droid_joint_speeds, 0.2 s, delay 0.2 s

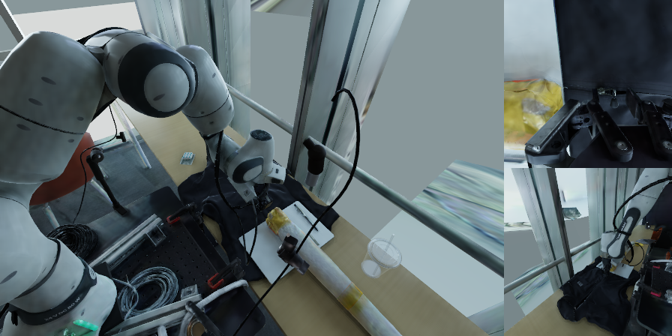R joints 10 47 -3 -113 4 161 6, 575 71 45, -1 0 -100, 4 100 0, 40. Camera 210 -383 804, 43 58 -69, 81 -59 0

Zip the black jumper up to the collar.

[0.00, 0.00, 0.00, 0.01, 0.00, 0.00, 0.00, 0.54]
